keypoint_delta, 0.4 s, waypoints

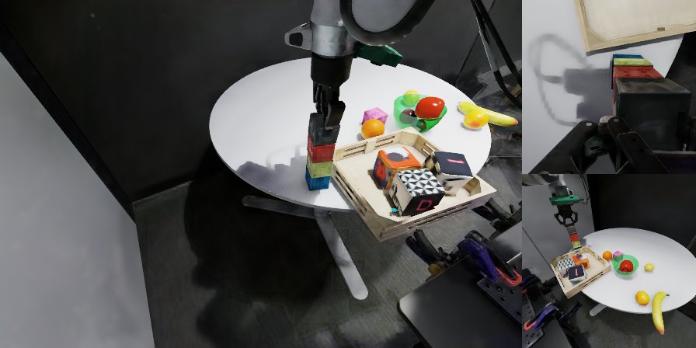R 117 346 484, 0 100 0, 11 0 -99, 46. Camera 546, -6 71 70, 100 8 0

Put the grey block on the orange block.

R498500501505500460497500540
